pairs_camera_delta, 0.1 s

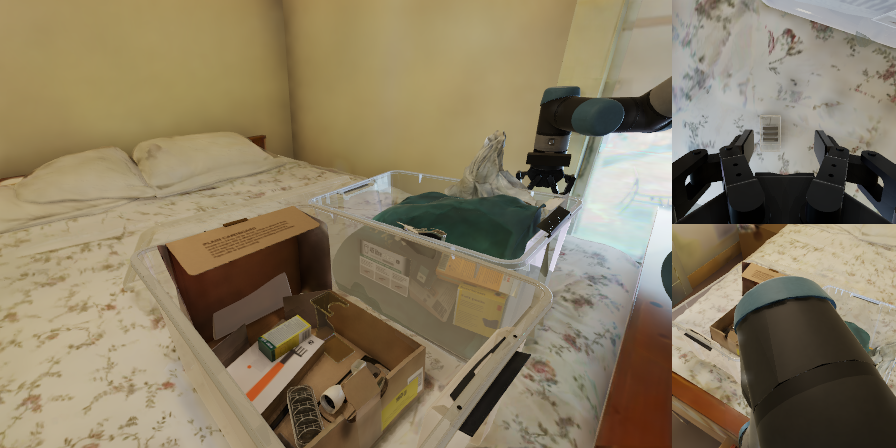R 566 -54 907, 8 91 41, -84 -16 51, 55. Camera 453, -2 -91 -41

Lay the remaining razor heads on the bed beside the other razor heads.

position x=-45 y=-62 z=-96 rotation rx=+0.1 ry=+0.1 rz=+0.0 grip=+1
